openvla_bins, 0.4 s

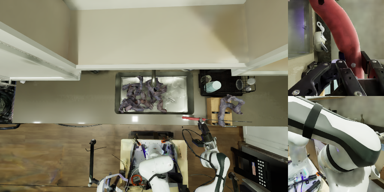R 429 181 964, -33 -94 9, -4 -9 -100, 31. Camera 1150, -6 -10 -99

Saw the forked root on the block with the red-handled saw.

122 134 127 127 128 128 0
